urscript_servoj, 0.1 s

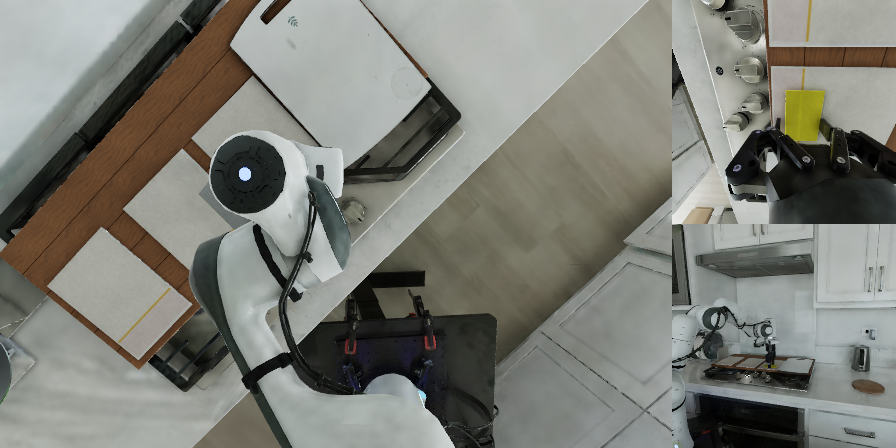R joints 8 20 13 -98 -9 116 73, 609 204 71, -2 -5 -100, 75 66 -5, 67. Camera 620 157 759, -16 -4 -99, -5 -100 4
servoj([0.1405, 0.3577, 0.2281, -1.7125, -0.1534, 2.0210, 1.2665])
rq_move(59)

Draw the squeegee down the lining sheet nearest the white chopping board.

servoj([0.1184, 0.2914, 0.2368, -1.8114, -0.1123, 2.0814, 1.2435])
rq_move(58)
